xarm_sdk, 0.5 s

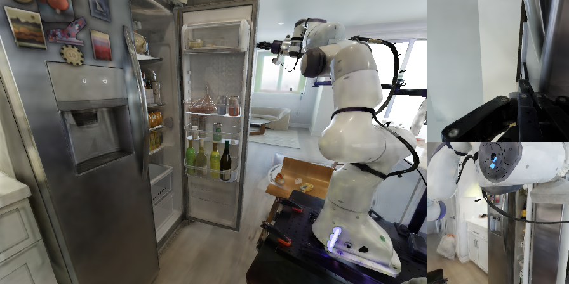R 599 -541 1521, 98 14 14, -15 99 1, 0. Camera 80 633 1254, 55 -78 -30, -81 -58 2
arm.set_servo_cartesian([599.2, -540.6, 1521.0, 3.4, 81.8, 11.7])
arm.set_gripper_position(0)

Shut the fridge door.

arm.set_servo_cartesian([574.2, -471.9, 1520.9, -2.4, 86.5, 9.3])
